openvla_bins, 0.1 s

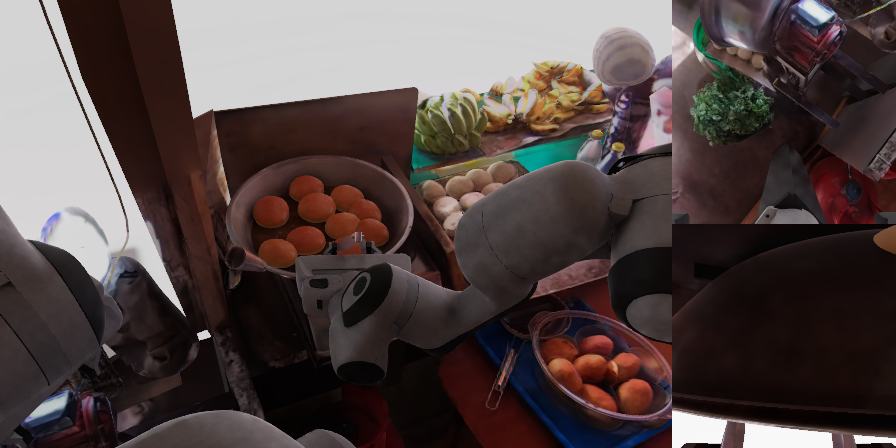R 28 44 1062, -2 -61 80, -100 2 -1, 54. L -307 195 640, 1 74 68, 50 -59 64, 78. Camera 983, 0 -74 -67

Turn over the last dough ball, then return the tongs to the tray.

128 128 128 128 128 128 173 128 128 128 128 128 128 255
